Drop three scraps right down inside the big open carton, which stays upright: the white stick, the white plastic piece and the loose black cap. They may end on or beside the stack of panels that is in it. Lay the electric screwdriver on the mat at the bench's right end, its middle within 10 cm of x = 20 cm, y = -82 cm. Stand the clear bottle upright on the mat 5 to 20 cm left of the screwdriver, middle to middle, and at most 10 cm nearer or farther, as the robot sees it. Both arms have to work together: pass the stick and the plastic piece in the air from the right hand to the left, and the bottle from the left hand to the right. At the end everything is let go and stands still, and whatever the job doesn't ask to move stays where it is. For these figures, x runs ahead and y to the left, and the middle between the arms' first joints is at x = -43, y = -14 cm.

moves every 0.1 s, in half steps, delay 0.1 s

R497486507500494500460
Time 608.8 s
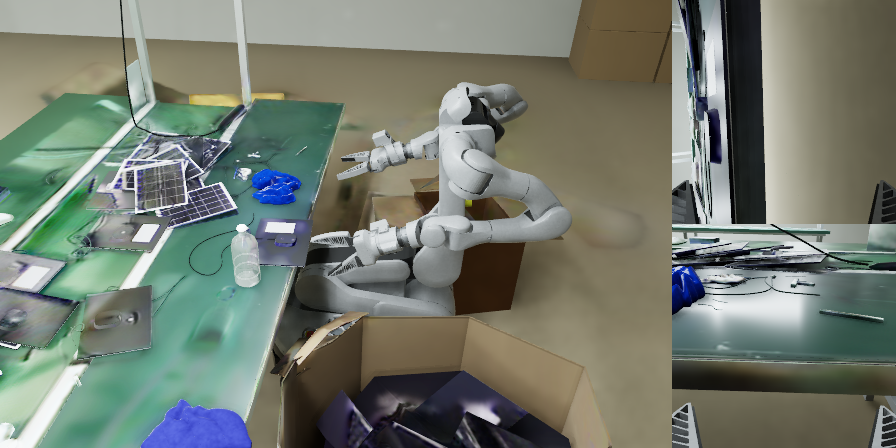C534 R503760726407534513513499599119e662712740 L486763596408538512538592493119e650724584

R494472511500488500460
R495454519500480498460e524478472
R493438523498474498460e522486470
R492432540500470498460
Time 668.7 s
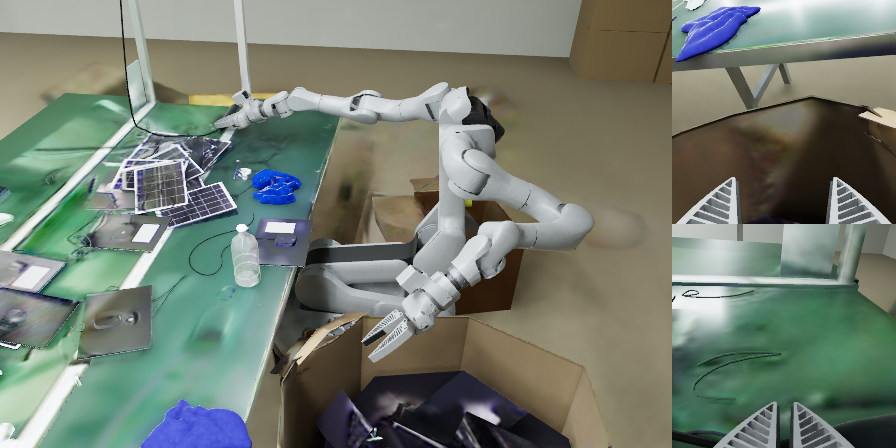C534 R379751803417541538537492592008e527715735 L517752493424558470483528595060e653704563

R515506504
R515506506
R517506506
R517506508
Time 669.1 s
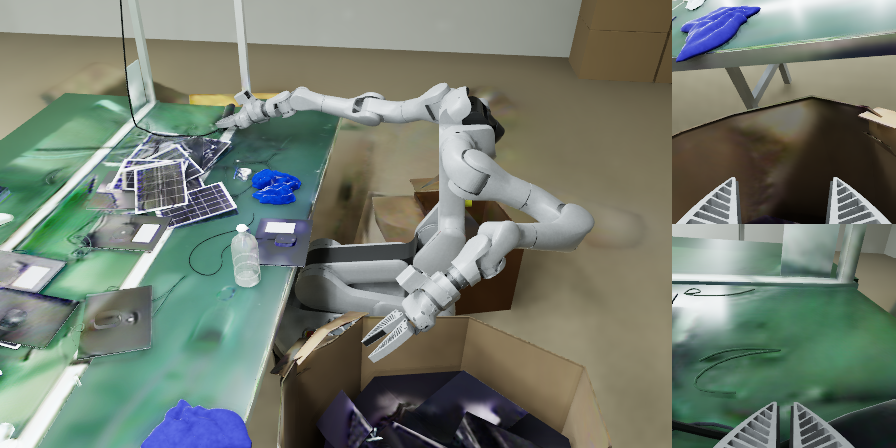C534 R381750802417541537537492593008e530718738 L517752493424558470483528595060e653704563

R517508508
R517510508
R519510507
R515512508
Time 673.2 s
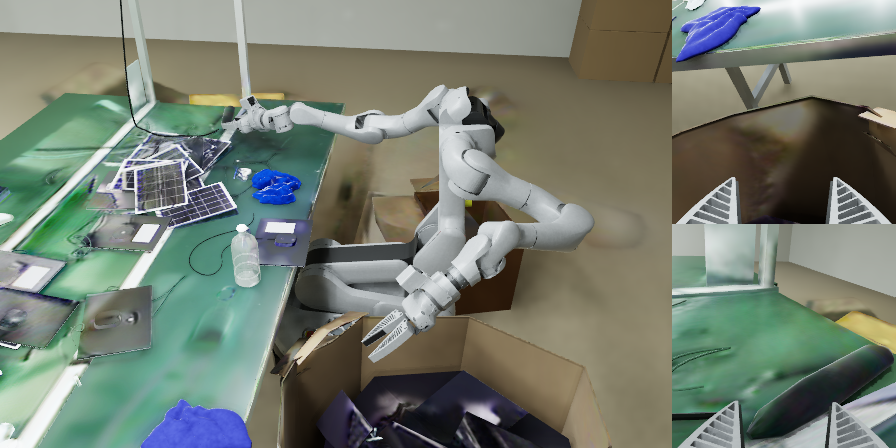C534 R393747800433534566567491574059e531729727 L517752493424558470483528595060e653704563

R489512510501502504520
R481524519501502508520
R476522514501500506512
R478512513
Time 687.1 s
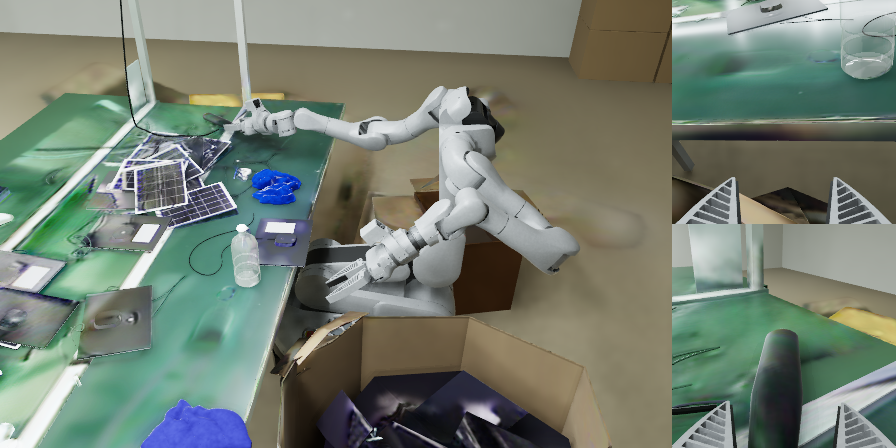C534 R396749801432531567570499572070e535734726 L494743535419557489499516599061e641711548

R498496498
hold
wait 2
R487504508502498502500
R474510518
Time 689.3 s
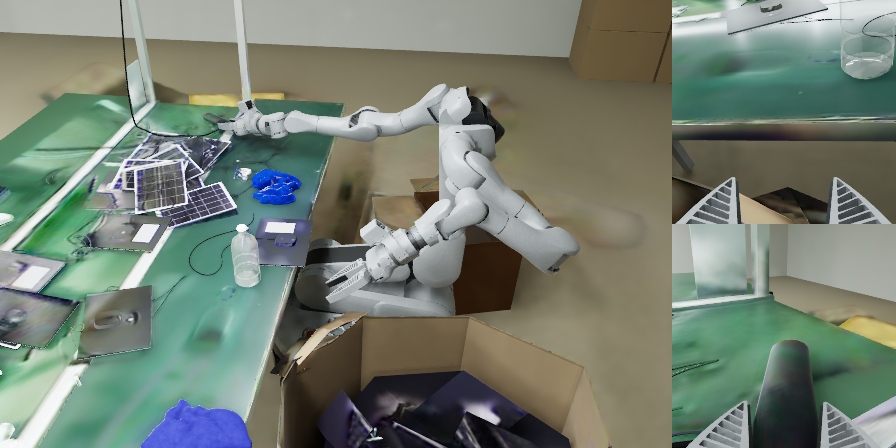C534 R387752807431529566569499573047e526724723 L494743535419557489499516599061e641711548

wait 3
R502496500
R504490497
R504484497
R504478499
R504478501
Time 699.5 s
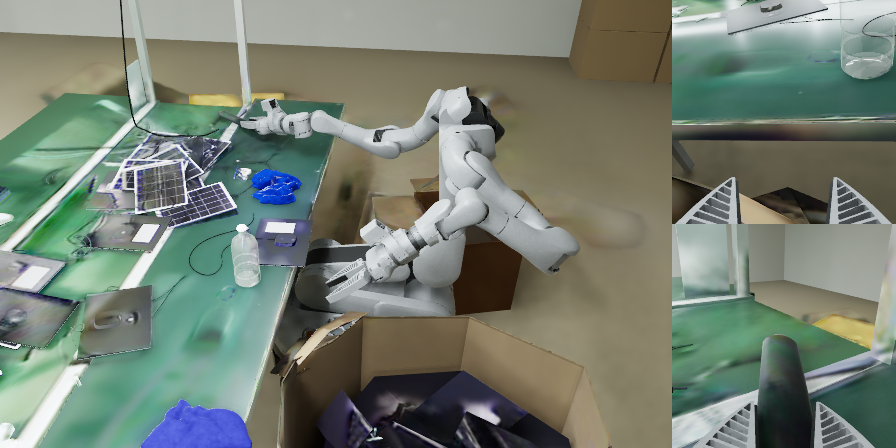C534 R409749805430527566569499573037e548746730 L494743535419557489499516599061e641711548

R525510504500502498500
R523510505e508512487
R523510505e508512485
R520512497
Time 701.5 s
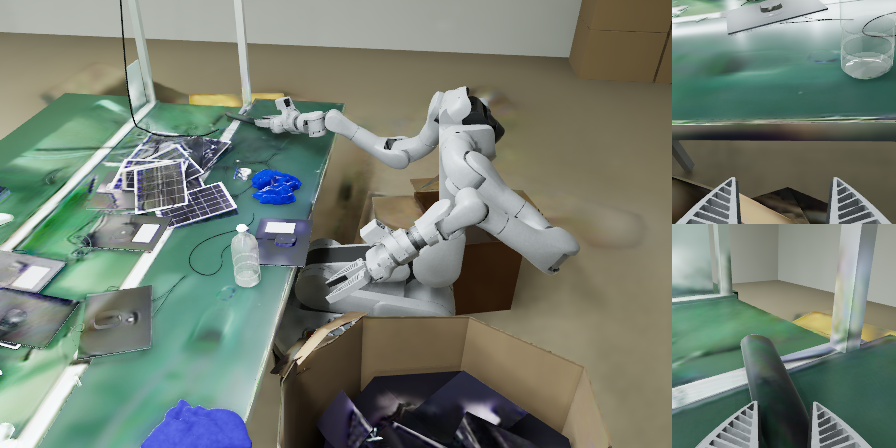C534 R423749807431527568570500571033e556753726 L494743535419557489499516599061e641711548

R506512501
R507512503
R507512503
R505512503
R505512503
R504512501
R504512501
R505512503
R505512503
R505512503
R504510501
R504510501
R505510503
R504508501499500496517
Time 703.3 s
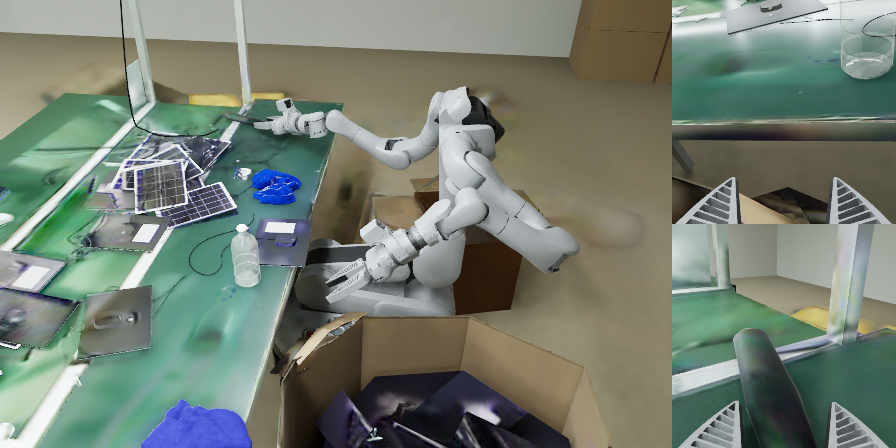C534 R424750807432528568570498571070e556753725 L494743535419557489499516599061e641711548

hold
hold
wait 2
R492482501497496496500
R486462504495492491500
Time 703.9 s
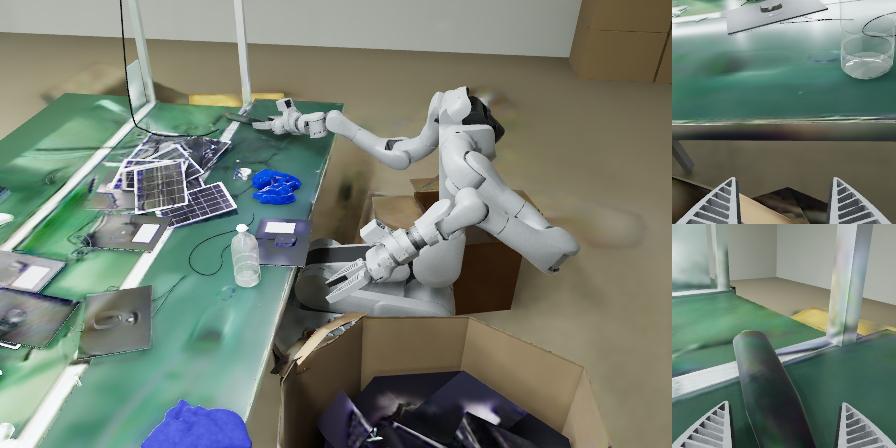C534 R424751807432529567570498572072e554751727 L494743535419557489499516599061e641711548

R472454514490486485494
R459458522485482482494
R452474531483480478495
R449482536481478479500
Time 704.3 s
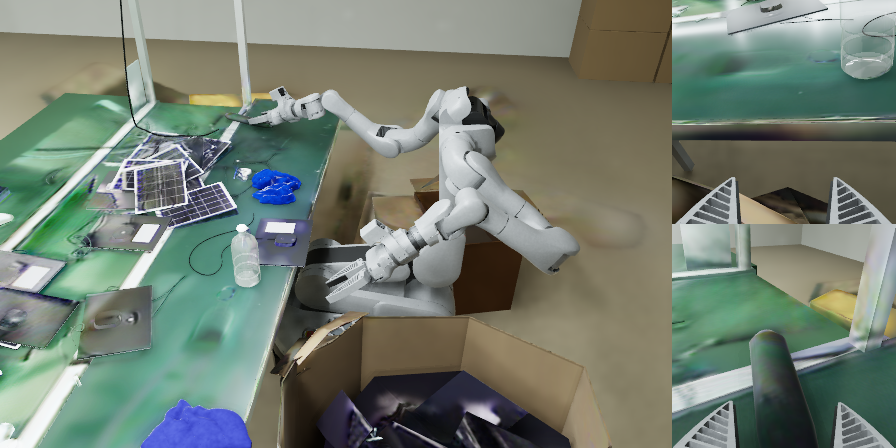C534 R418747809429542557562497579066e546741733 L494743535419557489499516599061e641711548

R451486536483478478500
R457484539485482480500
R471484535488490488500
R480482531493494493500
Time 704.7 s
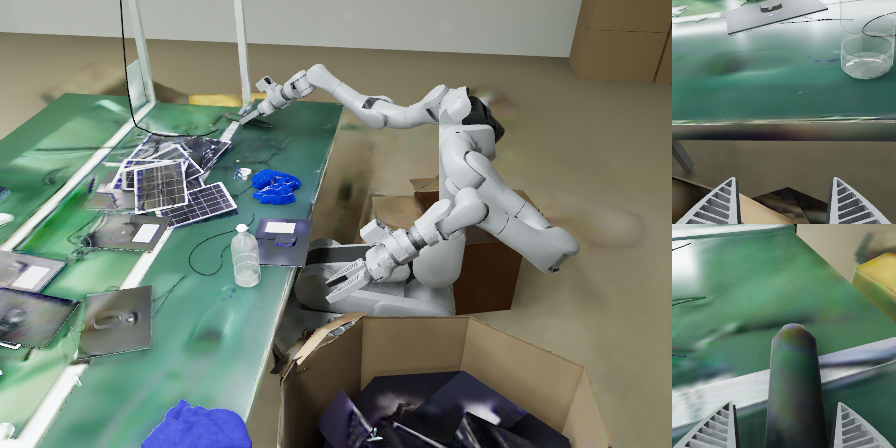C534 R408749813430560539548499588066e534720743 L494743535419557489499516599061e641711548

R483494519
R488498516
R491506509
R491512505498500500500e499490504
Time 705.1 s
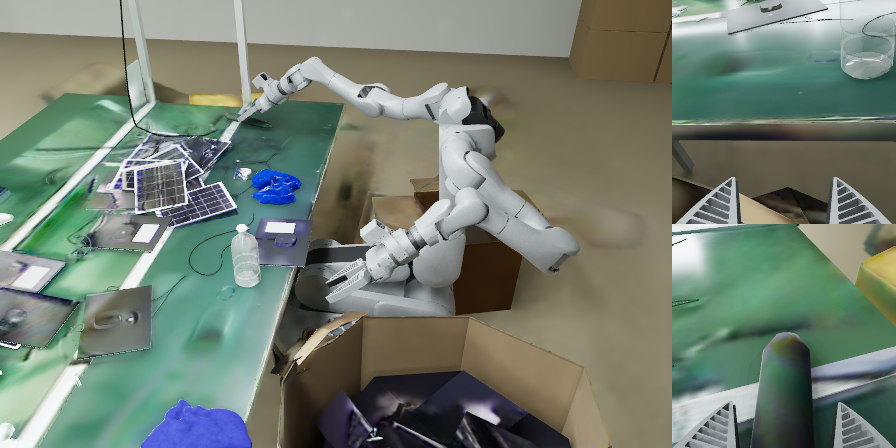C534 R406749817431562537546500589066e530710745 L494743535419557489499516599061e641711548

R490514501e498490502
R493506509
R494502503
hold
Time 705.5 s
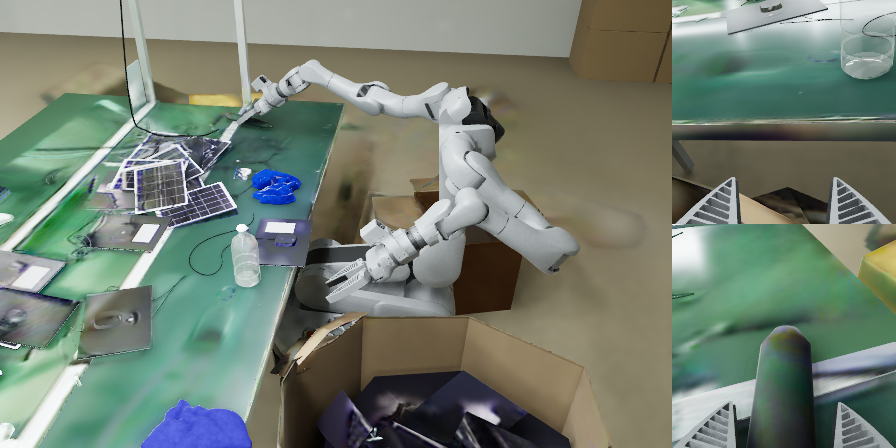C534 R404752818431563536546501589066e530709745 L494743535419557489499516599061e641711548

R498496498
R498496498
hold
hold
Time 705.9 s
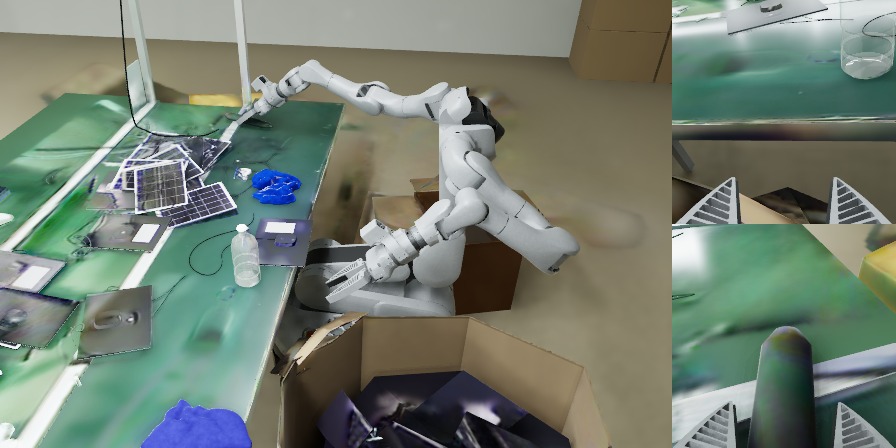C534 R404752817431562536546501589066e530709745 L494743535419557489499516599061e641711548

hold
R498498500502500500495
R498498498502500500495
R500498498500500500493
R500500500500500500493
R502502500500500500493
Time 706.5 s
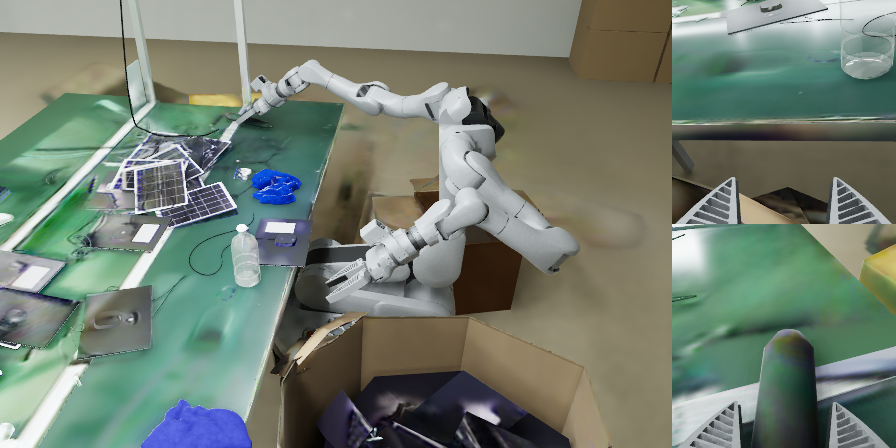C534 R404752817431562536546500589057e530709745 L494743535419557489499516599061e641711548

R502502500500500500493
R502504502498500500493
R502504500498500500493
R500500498500500500493
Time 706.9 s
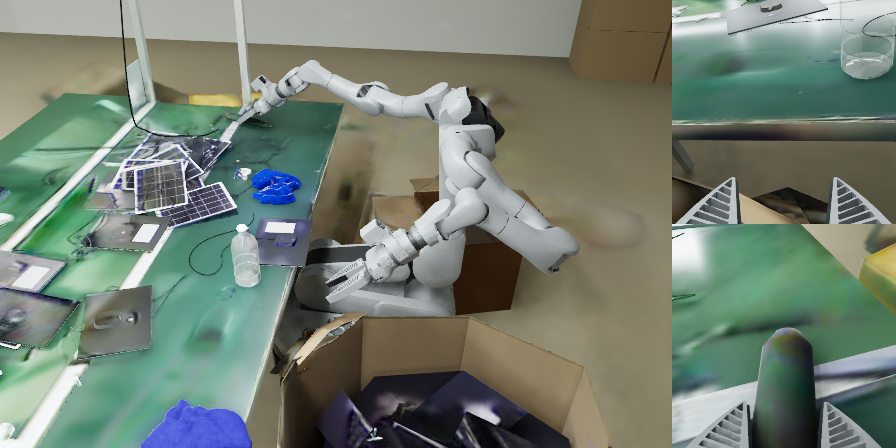C534 R404752817431562536546500589047e530709745 L494743535419557489499516599061e641711548

R498498500500500500493
R498498500500500500495
R498498498500500500495
R498498498500500500507
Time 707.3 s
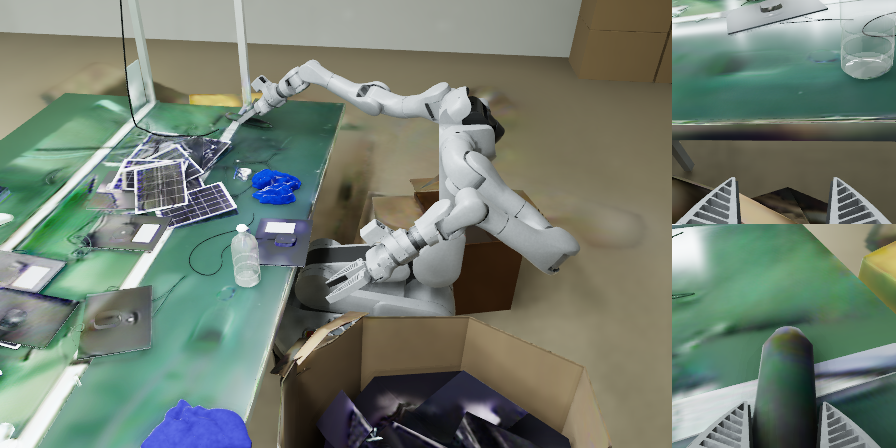C534 R404752817431563536546500589046e530709745 L494743535419557489499516599061e641711548

hold
hold
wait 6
R504498501 L496498511
R506496501 L489496522502502502500
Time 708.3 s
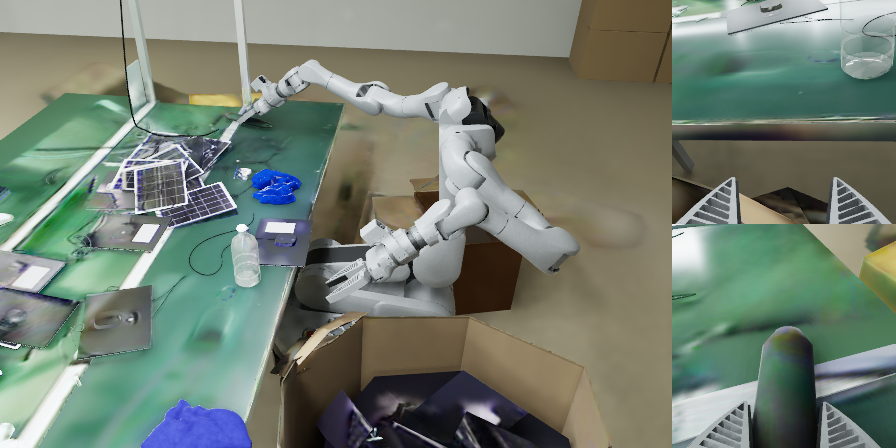C534 R404752817431563536546500589046e530709745 L494743535419557489498516599061e641711547

R510498501 L484494529e504454483
R512498500 L484494531502504502500e505442481
R508500501 L493500521
R512502502 L491500522502504500500
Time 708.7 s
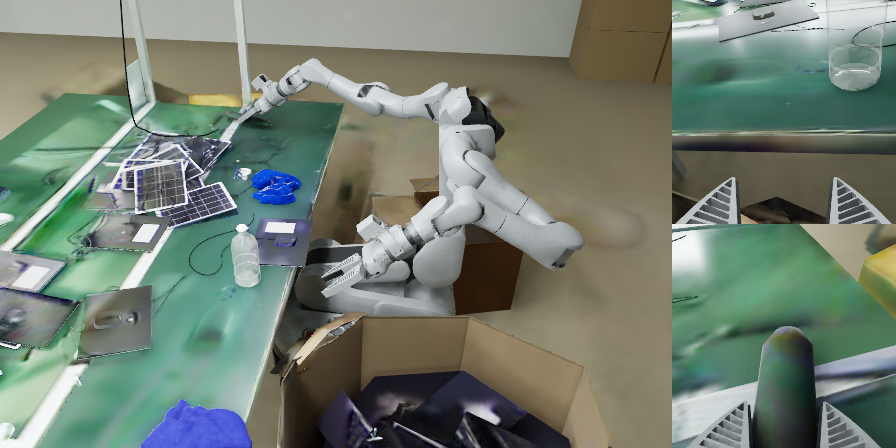C534 R405750817431562536546500589046e531710745 L491742540418556491499515599061e641705545

R518504501 L486496526
R523506503 L484494529504504501500e491470481
R523506503 L484494529e491470481
R523506503 L488498528504504499500
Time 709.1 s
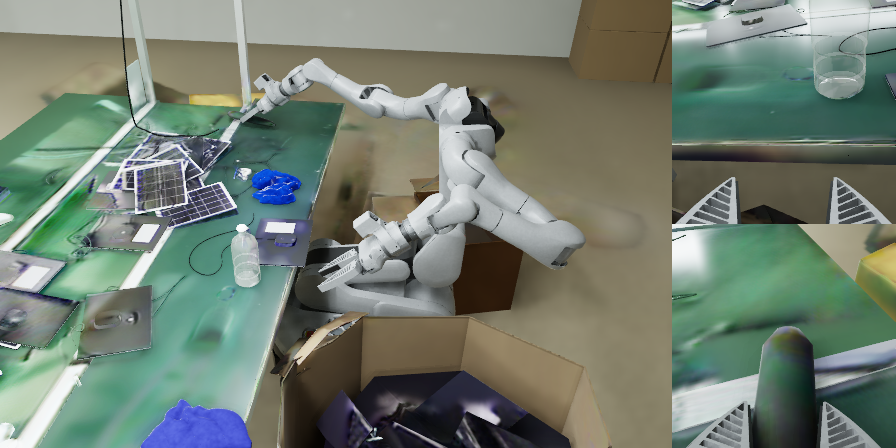C534 R407750817430562536546500589046e533713747 L489741544417556494501513599061e640702542

R523506503 L486496528
R524506500 L486494528502504502500
R522506501e525516519 L486494526
R523506503e525514521 L486494528502504502500
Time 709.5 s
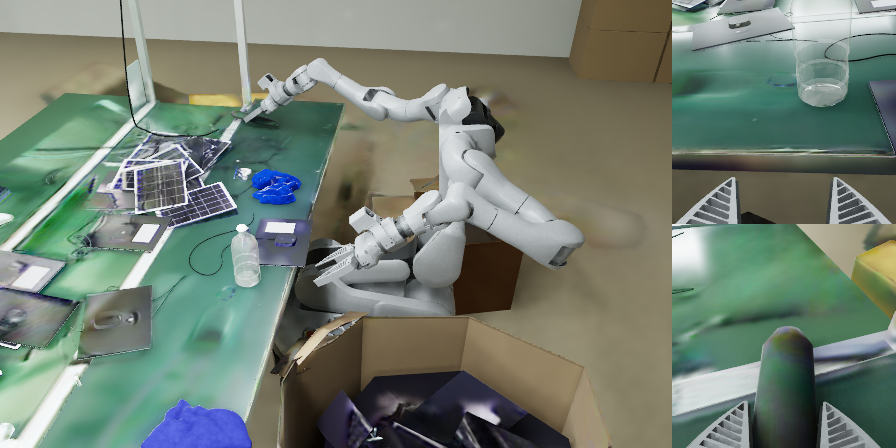C534 R411751816430563535546501589046e536716749 L486740550417556497503511599061e637699538

R526502512 L484494531
R526502508 L484494531504504501500
R525506502 L484494531504504501500
R525506502 L484494529502504502500
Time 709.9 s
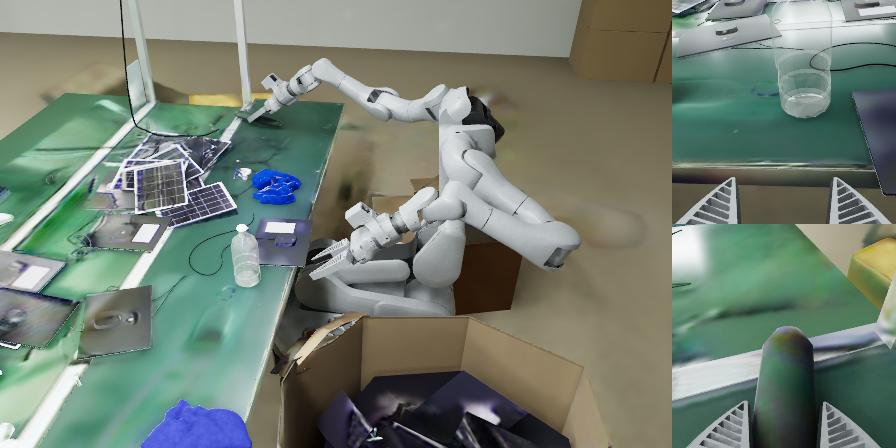C534 R415750817430562536546500589046e540718752 L483740555417555499505509599061e634698535

R525504502 L484494529502504502500
R525504502e529510520 L486496528
R525506502e530510522 L486496526502504500500
R526502514 L486496528502504500500
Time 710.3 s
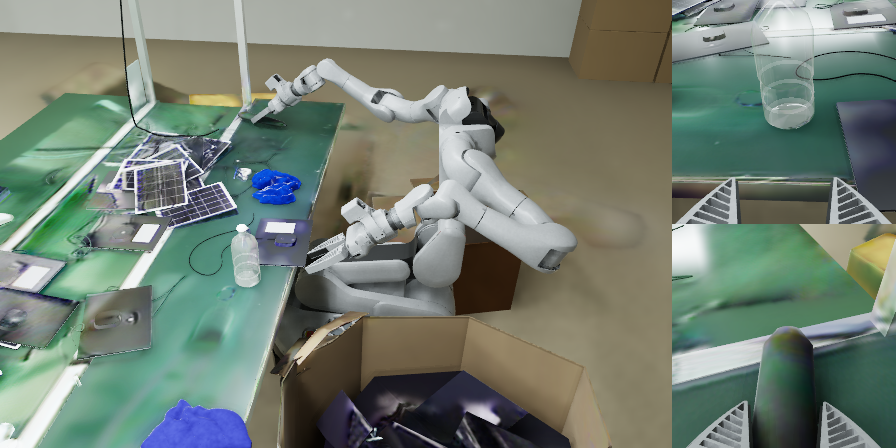C534 R419751816430563535546501589046e543720754 L480738560416555502507507599061e630697532

R524500513 L484496527504504501500
R524502511 L484498529e473504484
R526504510500502500500 L482496527502504502500
R526504508 L482492527
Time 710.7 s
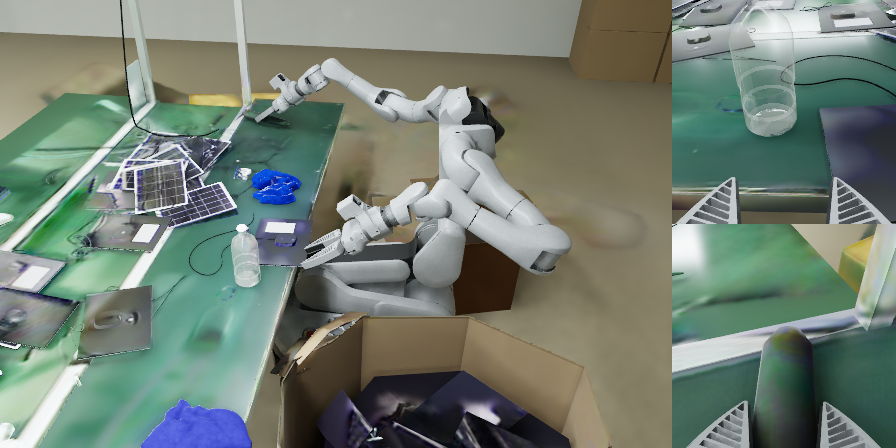C534 R423750818430562536546500589046e547721756 L478739565416554505509506599061e625696529

R523506507500502498500e527502520 L482492527502504502500
R524506509e530498524 L482494529
R525498521 L484496527502502502500
R523498519502504500500 L482496527502504502500
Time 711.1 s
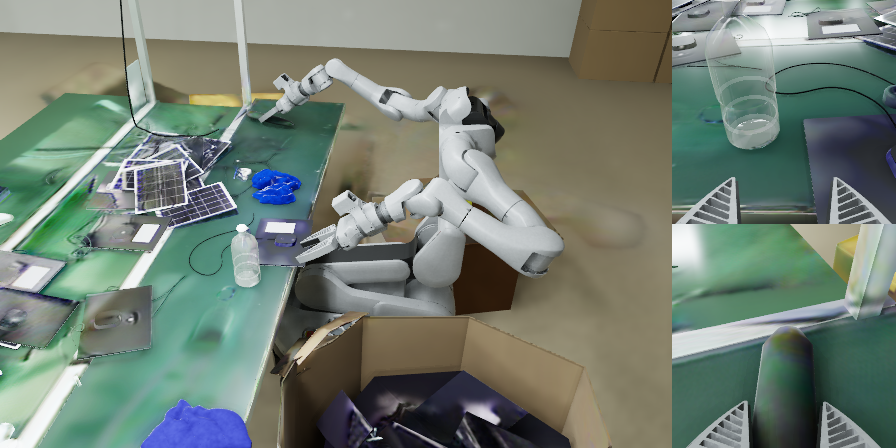C534 R426751819431563536547500588046e551722759 L474738570416554507511505599061e619695526

R518500515 L482496527
R518502513500504500500 L481496525502504502500
R518500513e525496519 L482498527
R520502513e527492520 L479496525502504502500
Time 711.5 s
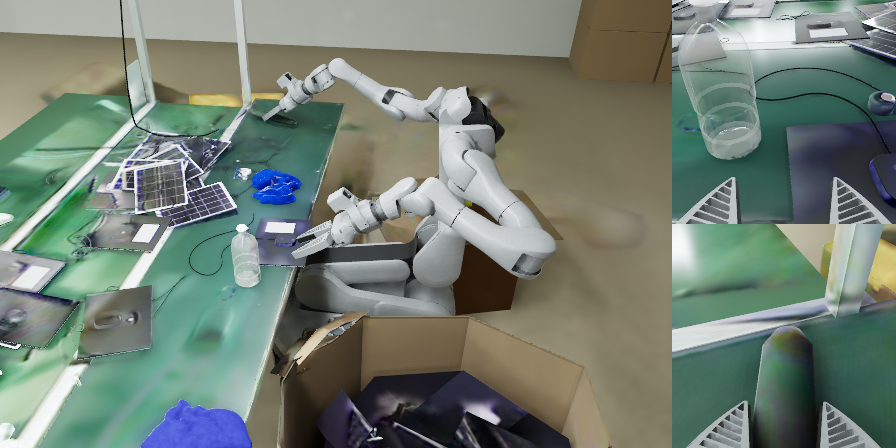C534 R429751822432562538549500587046e554723760 L471738575416553510514503599061e614694523

R524498525502504500500 L480496527
R521498519500506500500 L480496527502504502500
R516500514 L482496527
R516500514e520492513 L481496525
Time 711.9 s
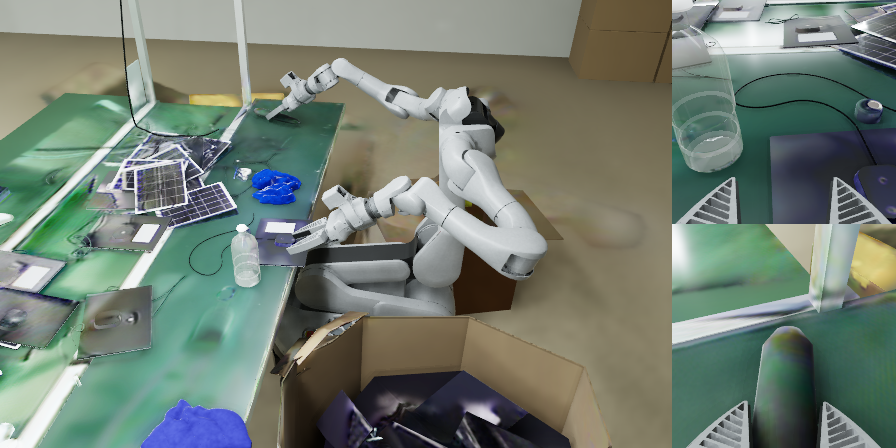C534 R433751825433562540551500586046e558722763 L468738580416553513516502599061e607693521

R516500516500502500500e520490515 L479498525500504502500
R517500522502504500500 L480500527
R515502520500504500500 L479498523502504502500
R515502516500504500500 L479498525
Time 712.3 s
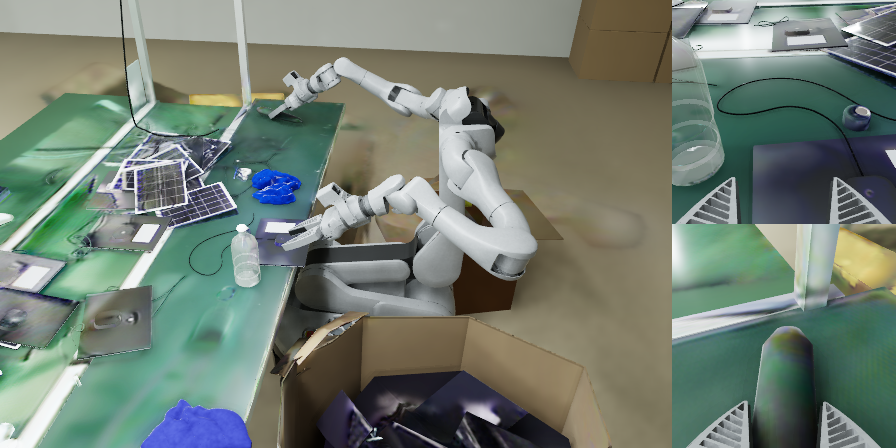C534 R436751828433562541552500585046e560721765 L464738585416552515518501598061e601692519

R515498518 L477498524500504502500
R517498518500504500500 L478498526
R515498518 L479498523500504502500
R513500516498504500500e516490512 L479498523
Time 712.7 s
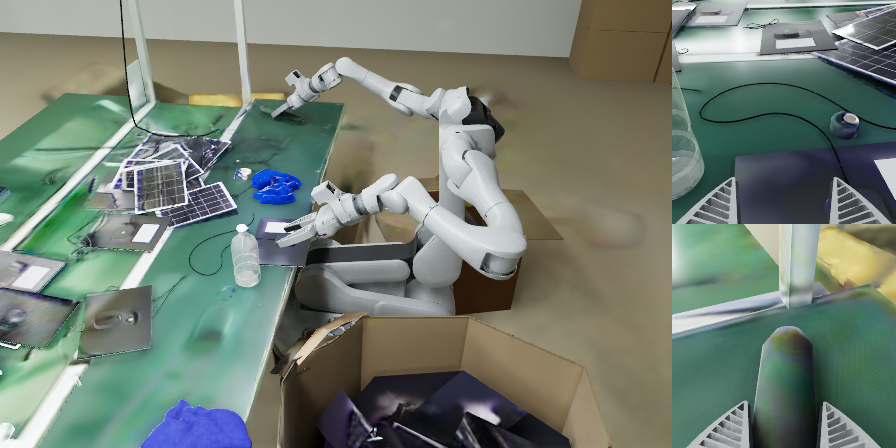C534 R438751831434562542554499584046e562721765 L461739590416552517520501598061e594690518

R512500514e516490512 L479500523502504502500
R513494520500504500500 L477500524
R513494516 L477500524500504502500e465482499
R512496514500504500500 L477500524
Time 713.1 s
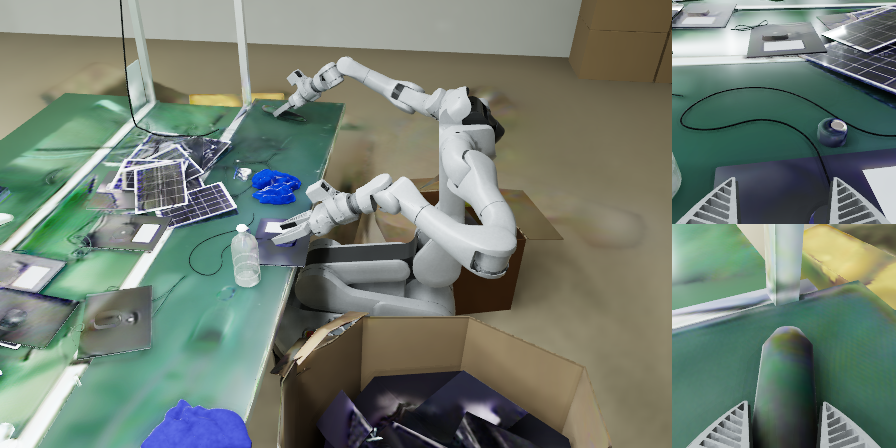C534 R440751834435563543555500583046e564719767 L456739595416551519523500597061e587689518

R512498514 L481506525500504500500
R510500513 L481506523
R510500513500504502500 L479504523500504502500
R507498509 L479502523
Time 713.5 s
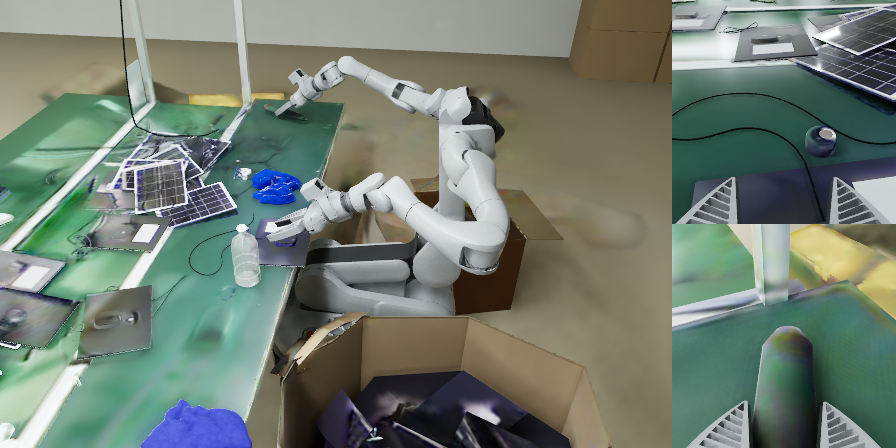C534 R442751835436563544556500583046e564719767 L453741599417551521524500597061e581686518

R507502503 L479502523500504500500
R502502502 L479502521500504500500
R503500504 L481504521500504502500
L483502521
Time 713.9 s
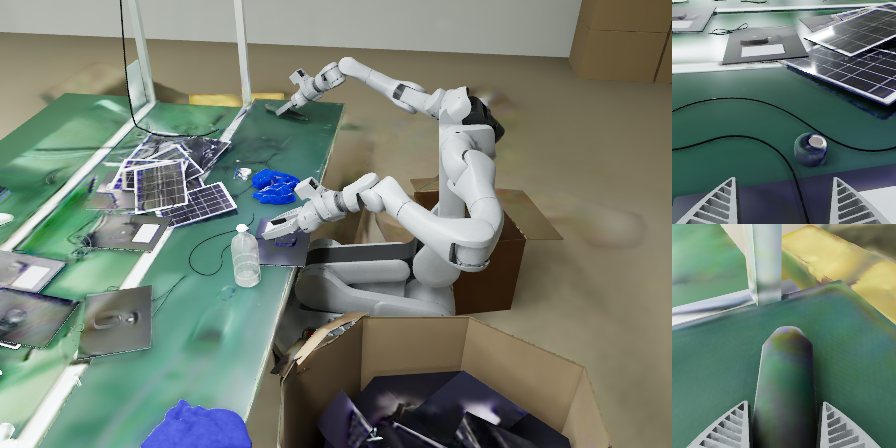C534 R442751836436562545557500582046e565720767 L449742603417551523527500596061e575684519

R502502502 L483500519500504502500
R502502502 L484500516
Re507492505 L486500514
R502500502e507492505 L488500512
